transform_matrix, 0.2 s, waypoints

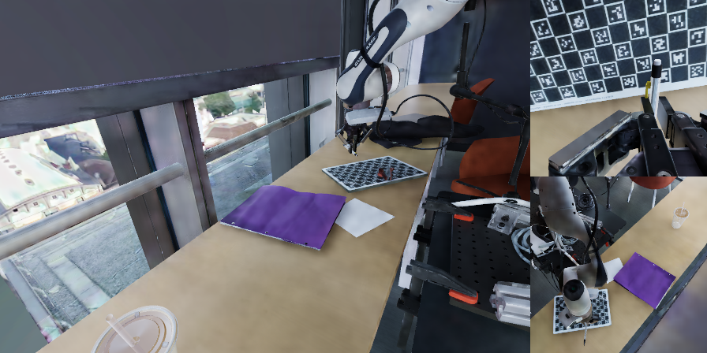R 640 -333 73, 8 -14 -99, 76 65 -3, 8. Camera 325 586 414, 58 -70 -42, -80 -60 -9
matrix: -0.648 0.757 0.081 0.640 0.744 0.653 -0.142 -0.333 -0.161 -0.032 -0.986 0.073; gripper: 0.008

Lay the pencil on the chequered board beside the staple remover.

matrix: -0.626 0.774 0.094 0.601 0.759 0.632 -0.153 -0.292 -0.178 -0.024 -0.984 0.077; gripper: 0.000
